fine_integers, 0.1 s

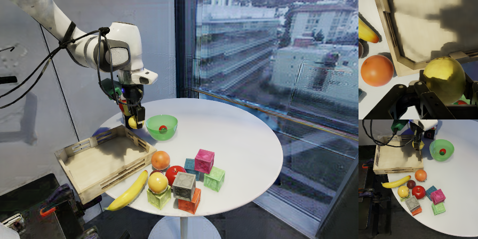R 496 81 153, -1 3 -100, 21 98 2, 48. Camera 182 -487 510, 60 63 -48, 72 -69 -1
49556,8104,15293,-3319,-31137,-390,4806

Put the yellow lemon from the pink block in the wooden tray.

48462,11977,14997,-4413,-31119,76,763
